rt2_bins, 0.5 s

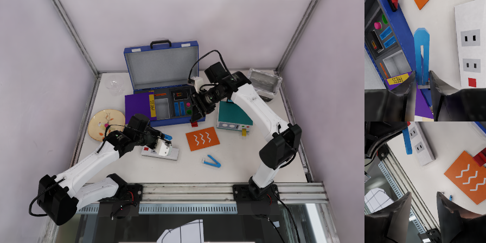R 259 -38 247, 1 68 -73, 70 -53 -48, 35. L 228 128 144, 36 -59 -72, -73 31 -61, 16. Camera -179 -3 962, 50 3 -86, 0 -100 -3

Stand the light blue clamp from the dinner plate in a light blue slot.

0 128 128 129 128 128 129 152 135 98 144 127 101 104 255
